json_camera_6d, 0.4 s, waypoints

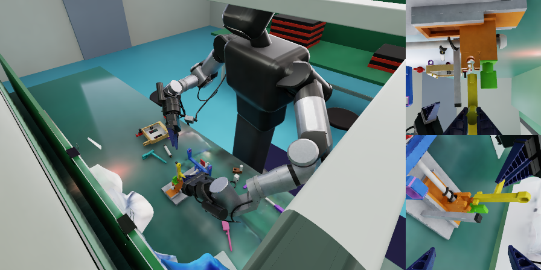R -128 52 1013, 21 94 -27, -10 -25 -96, 69. L -77 182 917, -55 -2 84, -77 40 -49, 10. Camera 871, 0 -76 -65
{"right": {"position": [-0.128, 0.052, 1.013], "rotation": [0.973, -0.229, -0.036, -0.095, -0.254, -0.963], "gripper": 0.069}, "left": {"position": [-0.077, 0.182, 0.917], "rotation": [0.330, 0.915, 0.232, -0.770, 0.403, -0.495], "gripper": 0.010}}

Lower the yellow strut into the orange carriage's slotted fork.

{"right": {"position": [-0.128, 0.052, 1.013], "rotation": [0.973, -0.229, -0.035, -0.094, -0.253, -0.963], "gripper": 0.070}, "left": {"position": [-0.083, 0.179, 0.925], "rotation": [0.343, 0.905, 0.250, -0.763, 0.424, -0.487], "gripper": 0.000}}
